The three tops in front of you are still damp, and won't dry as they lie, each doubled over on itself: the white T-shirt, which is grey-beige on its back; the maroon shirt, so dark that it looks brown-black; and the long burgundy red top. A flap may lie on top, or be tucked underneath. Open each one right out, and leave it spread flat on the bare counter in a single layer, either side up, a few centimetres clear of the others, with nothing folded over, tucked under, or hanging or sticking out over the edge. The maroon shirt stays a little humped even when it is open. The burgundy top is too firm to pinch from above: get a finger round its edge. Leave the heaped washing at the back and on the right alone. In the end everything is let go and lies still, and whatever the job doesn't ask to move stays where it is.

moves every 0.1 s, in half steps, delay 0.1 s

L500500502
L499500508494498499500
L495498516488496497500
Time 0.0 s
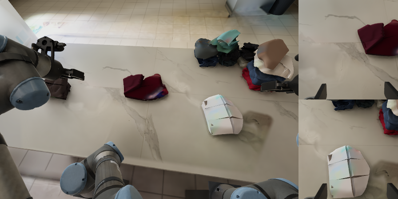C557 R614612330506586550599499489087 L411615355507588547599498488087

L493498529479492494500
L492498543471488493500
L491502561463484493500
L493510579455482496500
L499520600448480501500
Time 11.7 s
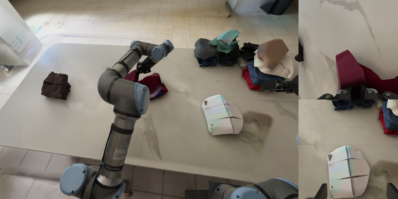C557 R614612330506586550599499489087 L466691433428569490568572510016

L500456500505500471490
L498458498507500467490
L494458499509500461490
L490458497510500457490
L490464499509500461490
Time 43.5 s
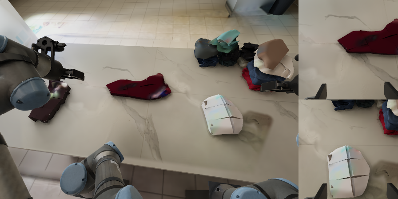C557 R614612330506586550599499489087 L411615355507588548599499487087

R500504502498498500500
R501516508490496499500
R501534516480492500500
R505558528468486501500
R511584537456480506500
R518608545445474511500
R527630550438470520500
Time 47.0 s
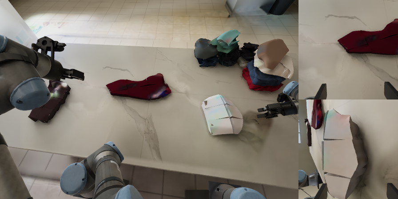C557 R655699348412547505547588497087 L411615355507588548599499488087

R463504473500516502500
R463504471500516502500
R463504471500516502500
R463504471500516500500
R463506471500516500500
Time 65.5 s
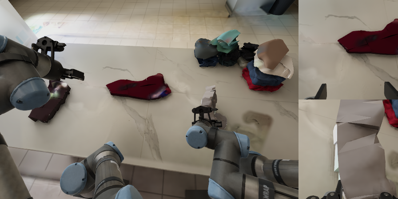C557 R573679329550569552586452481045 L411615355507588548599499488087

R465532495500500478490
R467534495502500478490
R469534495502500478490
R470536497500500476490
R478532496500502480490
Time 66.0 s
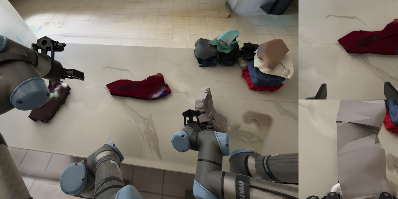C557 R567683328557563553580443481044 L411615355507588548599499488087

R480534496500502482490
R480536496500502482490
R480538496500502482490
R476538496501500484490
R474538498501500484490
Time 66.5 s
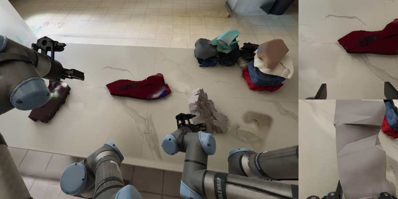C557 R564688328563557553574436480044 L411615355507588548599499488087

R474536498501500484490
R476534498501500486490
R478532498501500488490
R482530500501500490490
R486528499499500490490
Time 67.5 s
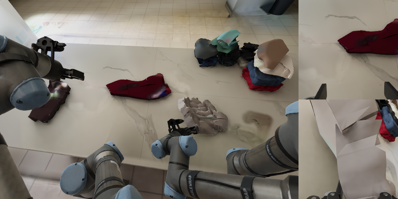C557 R558697328570548553566427480044 L411615355507588548599499488087

R494514501
R494514501500500496490
R496512500
R496512500
R496512500
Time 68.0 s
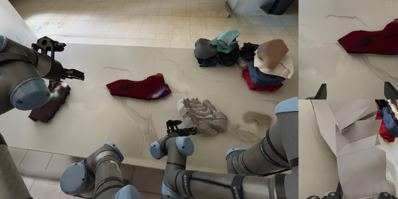C557 R558699328571547553564426481044 L411615355507588548599499488087

R496512500502502498490
R496510500
R498510500
R498508500
R498508500
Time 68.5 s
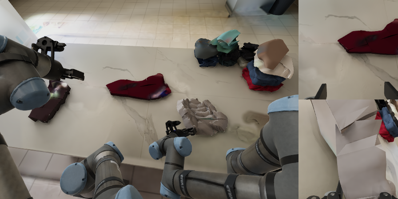C557 R557701328571546553563425480044 L411615355507588548599499488087

R498508500
R498508500500500498490
R498508500
R498508500
R498508500
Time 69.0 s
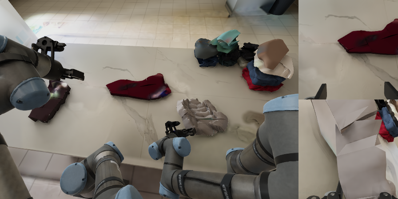C557 R557702328572545553562425480044 L411615355507588548599499488087

R498508500
R498508500
R498506500
R498504500
hold
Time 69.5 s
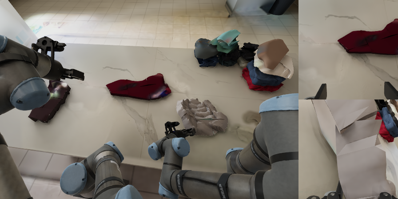C557 R557703328572545553562424480044 L411615355507588548599499488087

hold
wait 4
R500500500500500498540
R500500500500500498540
R502500500500500498540
R502500500500500500540
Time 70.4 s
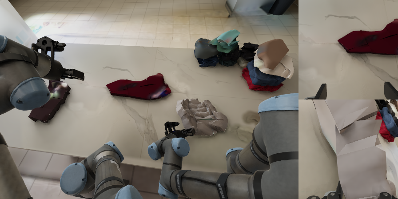C557 R556703328572545553562424480049 L411615355507588548599499488087

R502500500500500500538
R500500500500500500523
R500500500500500500508
hold
hold
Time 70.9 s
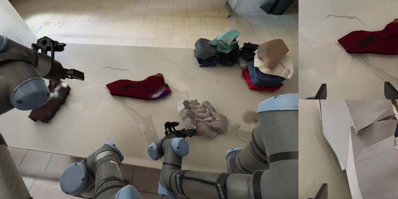C557 R556703328572545553562424480087 L411615355507588548599499488087

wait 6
R489502495
R479504488
R470506483
R464508481
R460508480
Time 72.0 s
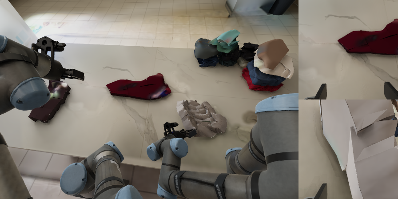C557 R554703326572545553562424480087 L411615355507588548599499488087

R458506478
R456506476
R456504476
R460504480
R462496479
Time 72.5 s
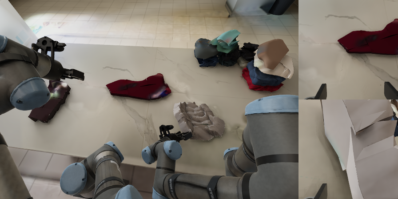C557 R548704323572545553562424480087 L411615355507588548599499488087

R462490479500500504500
R462484479
R460482480499500506500
R464480481499500506500
R470472485499500510500
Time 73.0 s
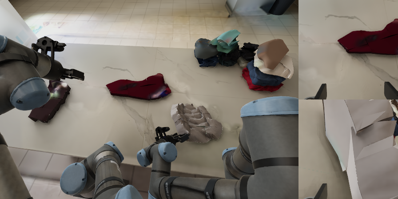C557 R542703320571546553563425480087 L411615355507588548599499488087

R479466490499500512500
R485460493499500514500
R489456495499500516500
R492452497500500518500
R492452497500500518500
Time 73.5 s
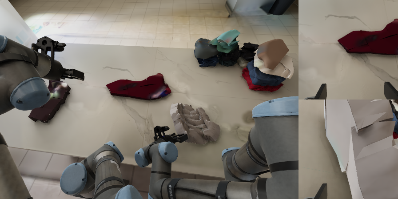C557 R540696319568552553569430480087 L411615355507588548599499488087

R494450497500500518500
R496460496499500514500
R496460496499500514500
R496460498499500514500
R496456498499498516500
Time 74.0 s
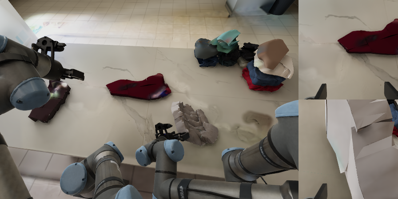C557 R539691318564556552574435480087 L411615355507588548599499488087

R494454499497498516500
R494452499497500516500
R496452498497500516500
R496450498500500518500
R496456498499500516500
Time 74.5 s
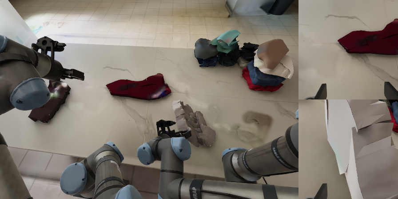C557 R538684318559562552579442481087 L411615355507588548599499488087

R496454498499500516500
R496454498499500516500
R496452498499500516500
R496452498499500516500
R496452498497500516500
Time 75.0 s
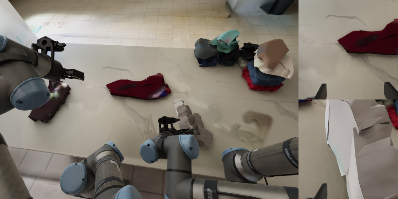C557 R538677318553567552584448481087 L411615355507588548599499488087

R494450499497500516500
R494450499498500518500
R496454498499500516500
R496466498499500512500
R498478498501500508500
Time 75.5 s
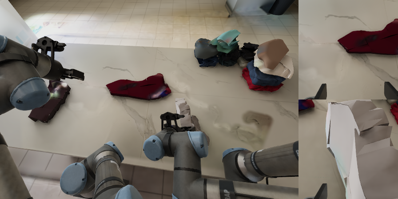C557 R537670318547571551588456481087 L411615355507588548599499488087

R498488500
R498494500
hold
hold
hold
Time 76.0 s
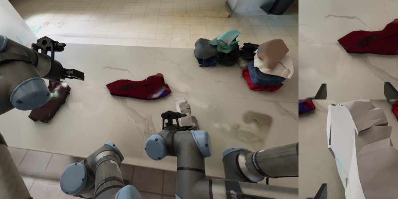C557 R537669318546572552588457481087 L411615355507588548599499488087

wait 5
R498512500500502498500
R494524501
R492534503500504498500
R490542503500506498500
R492544503500508496500
R486544503500508496500
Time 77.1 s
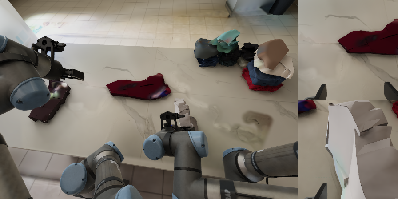C557 R535672318547572551588457480087 L411615355507588548599499488087

R482542504500508496500
R476542504500506496500
R472540503500506498500
R472538503
R470534503498506498500
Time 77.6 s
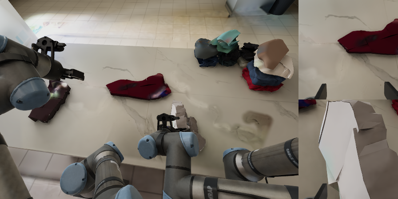C557 R532678318550571549586455477087 L411615355507588548599499488087

R468532503
R464530503
R462530503500504498500
R462528503500504498500
R464530503
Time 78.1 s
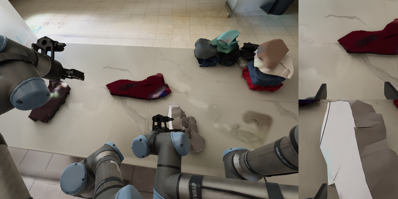C557 R527683319551571548586455475087 L411615355507588548599499488087

R466532503500504496500
R466534503
R466536503499502494500
R468534503
R474538502499500494500
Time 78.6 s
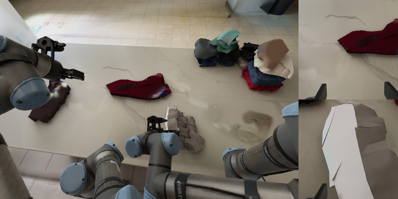C557 R521687319553570547584453474087 L411615355507588548599499488087

R480542502499500492500
R484544501499500492500
R488546501499500490500
R490538501499500492500
R502538500499500490500
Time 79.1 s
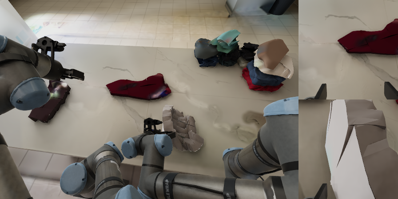C557 R519694320556568547583450474087 L411615355507588548599499488087

R512536499501500488500
R522538500501500484500
R526536500501500484500
R534534499499500484500
R540530498499500484500
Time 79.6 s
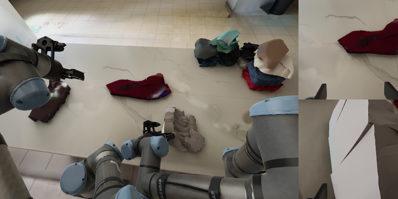C557 R520699320560564547579445474087 L411615355507588548599499488087

R544528498499500486500
R544526498499500488500
R536518499499500490500
R534516499499500492500
R532512499499500494500
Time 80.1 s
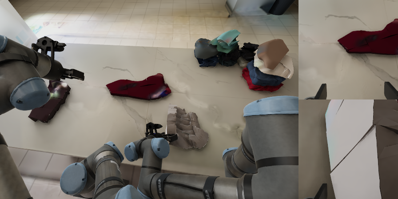C557 R526702319564561547576440474087 L411615355507588548599499488087

R532510499499500494500
R532510499499500494500
R532508499
R530508499499500494500
R526506500
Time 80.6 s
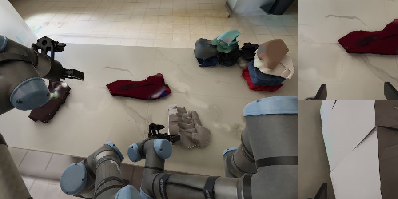C557 R530703319566559547574438474087 L411615355507588548599499488087

R524506500
R522504500
R520504500500500496500
R518504500
R518504500
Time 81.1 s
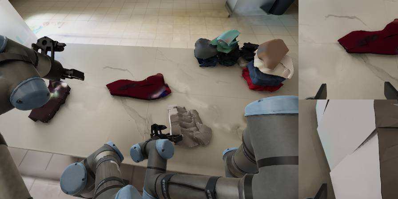C557 R533704319567558547573437475087 L411615355507588548599499488087

R516504501
R516504501
R514504501
R512502499500502498500
R512502499
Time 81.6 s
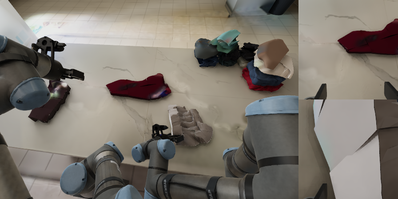C557 R535705319567557547573436475087 L411615355507588548599499488087

R512502499
R512502499
R512504499
R512504499500500496500
R512502499
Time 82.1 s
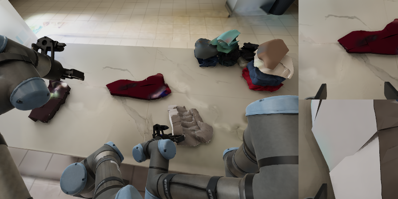C557 R536705319568557547572436474087 L411615355507588548599499488087

R512502499
R512502499
R512504499
R510502499
R508502499
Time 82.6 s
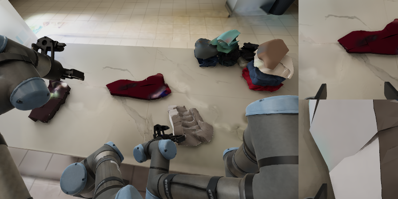C557 R538705319568556547571435474087 L411615355507588548599499488087

R506502499
R504502500
hold
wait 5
R490500501500500504500
R480502502499500510500
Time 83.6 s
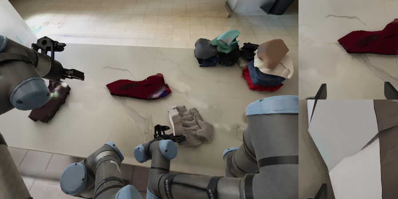C557 R538705319568556547571435474087 L411615355507588548599499488087

R472502501499500514500
R468502501499500514500
R466502501499500516500
R468504501499500514500
R470504501499500514500
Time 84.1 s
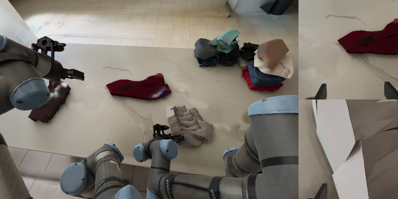C557 R534706319564561547575440474087 L411615355507588548599499488087

R472504501499500514500
R474504500499500512500
R476502500499500512500
R480502500499500510500
R482502500499500510500
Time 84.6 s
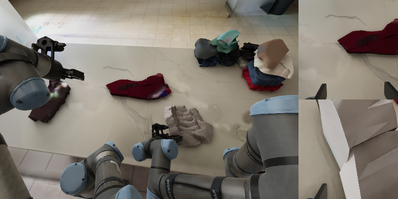C557 R531707319560565546579444475087 L411615355507588548599499488087

R484502499499500508500
R486504499499500508500
R488504499501500508500
R488504499501500506500
R490504499501500506500
